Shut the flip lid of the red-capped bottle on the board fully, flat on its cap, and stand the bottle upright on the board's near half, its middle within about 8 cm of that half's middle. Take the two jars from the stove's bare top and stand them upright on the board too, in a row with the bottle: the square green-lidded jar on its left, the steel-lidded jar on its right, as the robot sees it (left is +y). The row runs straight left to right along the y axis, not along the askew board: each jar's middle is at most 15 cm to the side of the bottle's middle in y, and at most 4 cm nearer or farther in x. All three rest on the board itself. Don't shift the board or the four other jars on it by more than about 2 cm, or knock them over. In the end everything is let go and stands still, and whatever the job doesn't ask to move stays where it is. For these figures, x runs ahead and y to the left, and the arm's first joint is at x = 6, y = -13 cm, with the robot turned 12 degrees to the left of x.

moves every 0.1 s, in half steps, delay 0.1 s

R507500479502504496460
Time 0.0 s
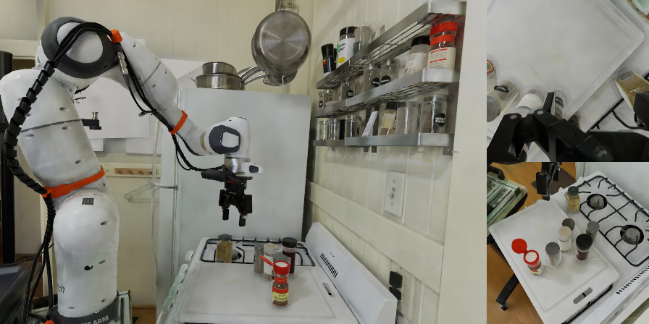C504 R496570449500600493436505577087e412462379

R513498459506508494460
R520498432507514490460
R525494407510518485460
R521490409508516484460
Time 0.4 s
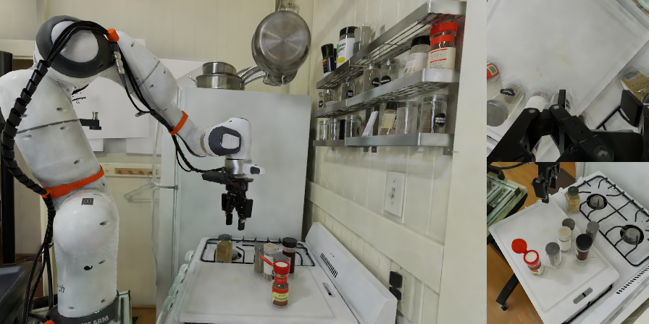C504 R499571444501600496441504580053e409462377

R519490404509514482460
R518492401509514482469
R518494410508512484479
R519496404508512484489
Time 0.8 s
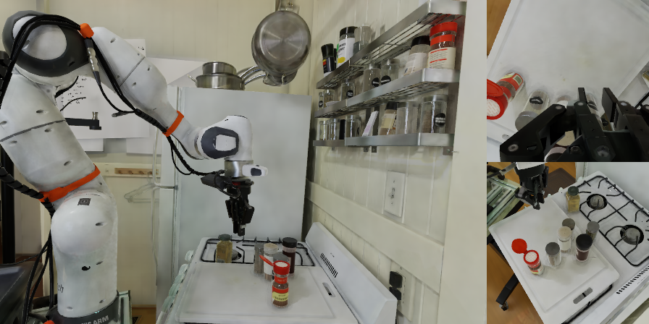C504 R503570432507600500449504586013e402464372

R522498403509512482500
R520498411507512483500
R518500410507512483500
R515500415507512483500
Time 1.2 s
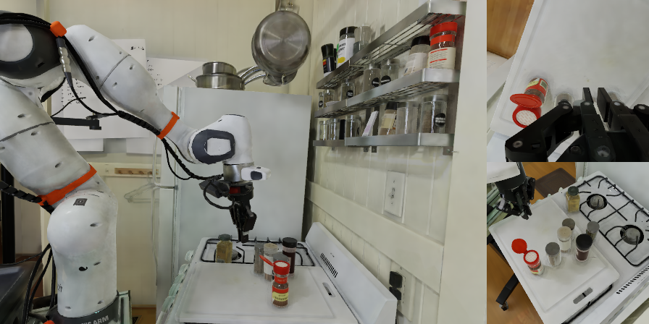C504 R506571420514599503456503590012e395466369

R514502422506510485500
R511500431505508487500
R509500444504506488500
R509498453504504488500
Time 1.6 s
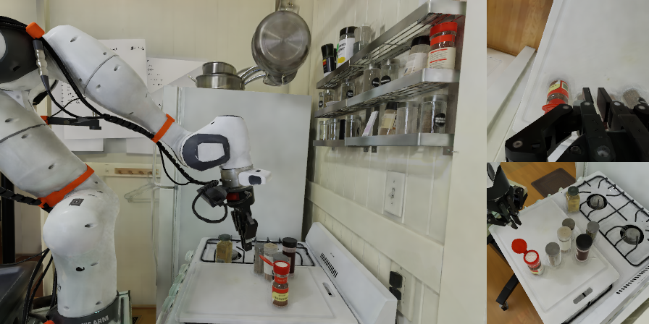C504 R508572411519598506462502592012e391468368

R508498459503502490500
R506498463502502492500
R505498464501502494500
R505498464499502493500
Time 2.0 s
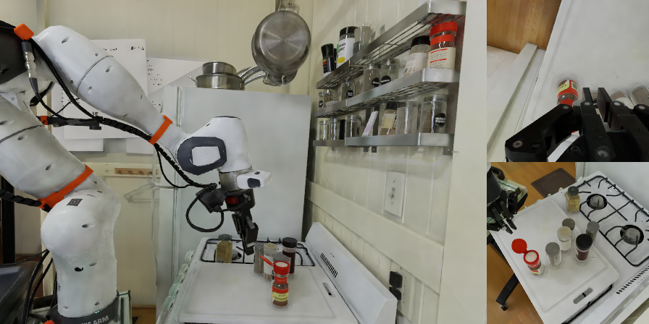C504 R509572407521597507465501594012e389469367

R507498465499500493500
R506498467499500493500
R503496472499500493500
R502496479
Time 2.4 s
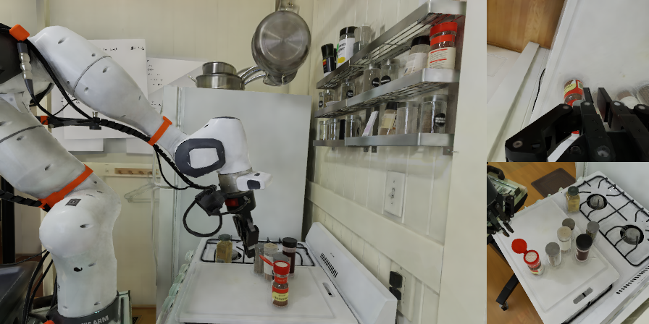C504 R510573404523597507466501594012e388469367

R500496482
R499496484
R499494484
R501494485
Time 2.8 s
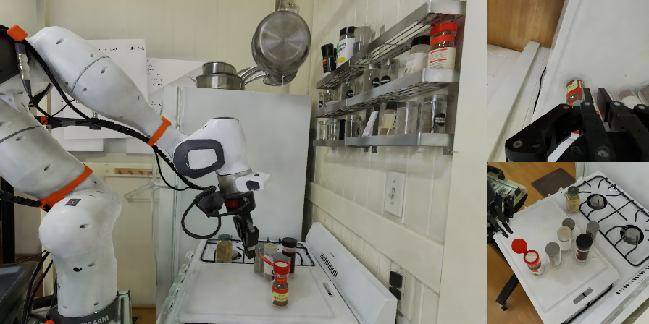C504 R510573404524597507466501594012e387470367

R500494487
R500496491
R498498495
R498500499
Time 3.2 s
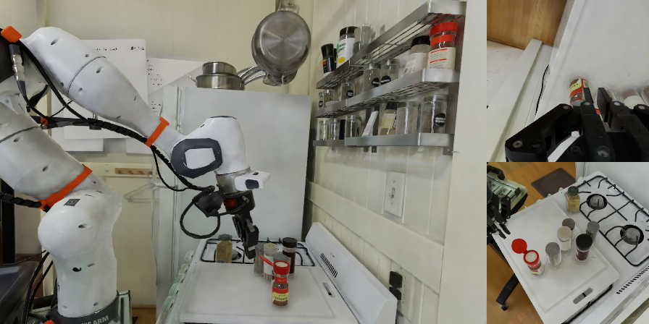C504 R510572402525596507466502594012e386470367

hold
hold
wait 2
R504514502
R505526503
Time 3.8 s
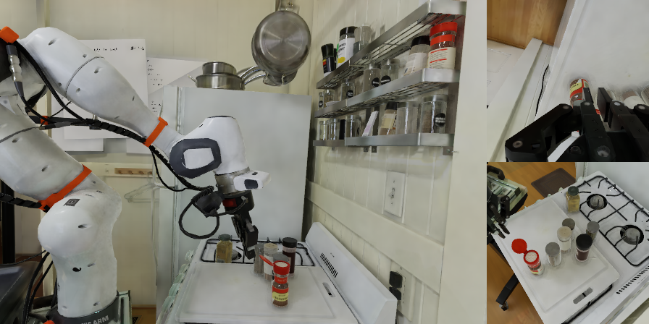C504 R510572402526596507466502594012e385471367

R507538504
R507546504
R510550503
R512550504
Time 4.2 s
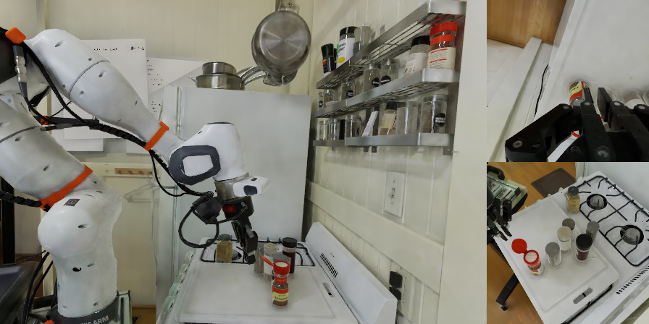C504 R511577402526596507465502594012e388469368

R522536505
R532524508
R540508510
R545496513
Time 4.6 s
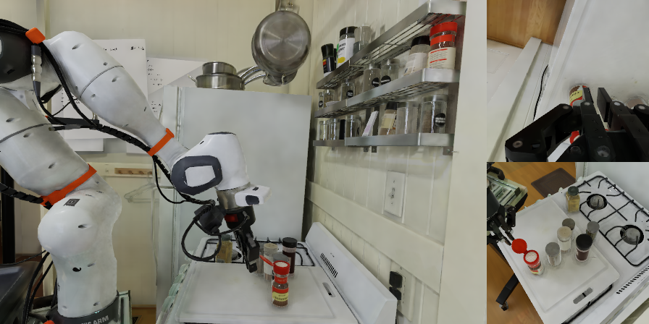C504 R513581403527596507466502594012e394467370

R549486515
R548482516
R545480517
R543480516
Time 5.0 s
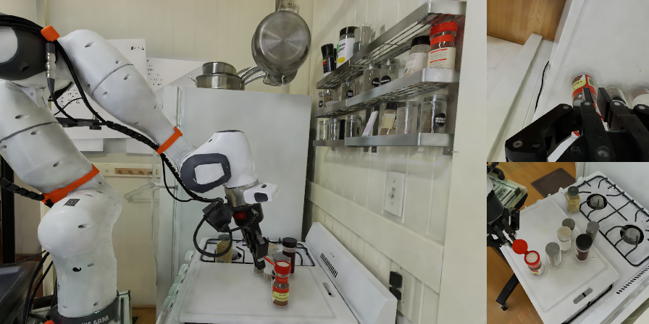C504 R519578404528596507466503594012e399465371

R543482518501498507500
R542484520500498509500
R542490522500500509500
R543496525500500509500
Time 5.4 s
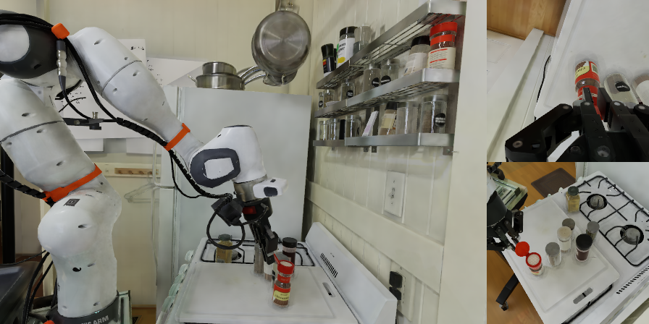C504 R524575405528596507466503594012e403464372

R544502528500500509500
R543508530500500509500
R541518529502500508500
R537526529502500508500
